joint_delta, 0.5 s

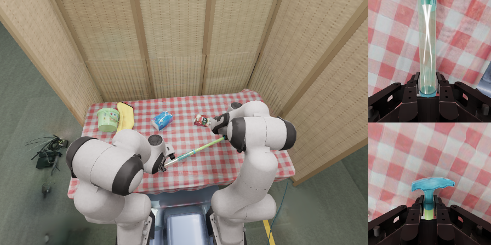R joints -5 17 -2 -139 1 155 12, 489 -310 48, 0 0 -100, -91 -42 0, 17. L joints 0 -4 -28 -171 -9 167 1, 287 116 49, 0 0 -100, -91 -42 0, 26. Camera -159 10 1164, 57 -3 -82, -3 -100 2

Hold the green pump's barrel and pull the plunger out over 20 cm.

R473528496541506487464483 L507506502495513509496474
